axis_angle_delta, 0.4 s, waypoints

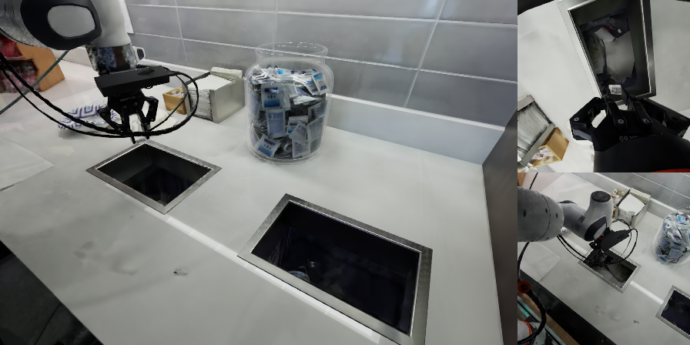R 532 11 60, 0 0 -100, -97 25 0, 31. Camera 245 -575 381, 64 46 -61, 58 -82 -1

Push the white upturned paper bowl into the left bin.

position: 2.3 3.6 0.9; rotation: -0.01 0.06 1.00 3.1; gripper: 8.2
